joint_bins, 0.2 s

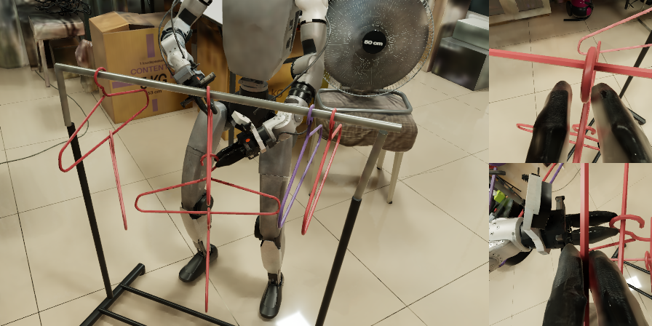R joints -22 -28 30 -1 71 39 4, 303 6 831, 45 77 -45, 52 -63 -57, 6. L joints -29 20 -24 57 -11 -16 -37, 368 67 740, 61 -66 -44, -75 -66 -5, 16. Camera 1146 467 1317, -77 -33 -55, -42 91 5

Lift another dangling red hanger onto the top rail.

128 128 128 128 128 128 128 0 128 128 128 128 128 128 129 0
